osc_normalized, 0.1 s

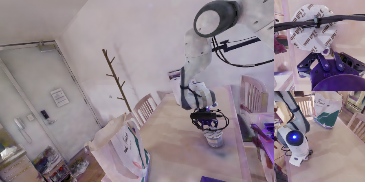R 367 -188 17, 2 16 -99, 100 -7 1, 42. Camera 266 519 620, 56 -79 -24, -81 -46 -37

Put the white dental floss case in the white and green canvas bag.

[0.005, -0.010, 0.093, 0.002, -0.003, -0.002, 0.96]
